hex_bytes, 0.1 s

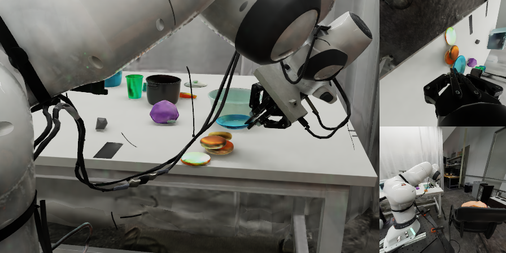R 148 360 1071, -53 72 44, -56 -69 47, 6. Camera 442, 0 33 95, 100 0 0

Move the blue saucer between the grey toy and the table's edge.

83C85D85880081E7D8FFF
